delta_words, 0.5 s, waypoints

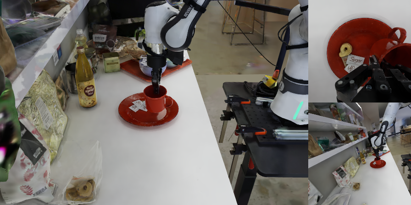R 10 581 968, 0 100 0, -11 0 -99, 7. Camera 701, 0 55 84, 100 0 0

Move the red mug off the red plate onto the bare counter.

R left 4 down 6 near 134 tipaway 0 close 7
